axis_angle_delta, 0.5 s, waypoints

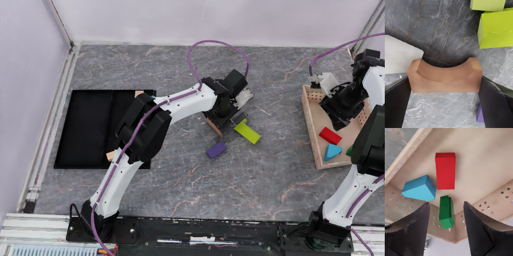R 338 -400 107, 12 12 -99, 74 -67 1, 43. L 364 -28 28, 28 -19 -94, -74 -67 -8, 78. Camera -184 24 955, 50 3 -87, 4 -100 -1

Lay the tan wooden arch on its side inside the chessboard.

right position: 1.0 4.9 0.0; rotation: 0.35 -0.50 -0.79 4.2; gripper: 5.4
left position: 0.0 0.2 2.6; rotation: -0.53 -0.74 0.41 0.3; gripper: 3.8
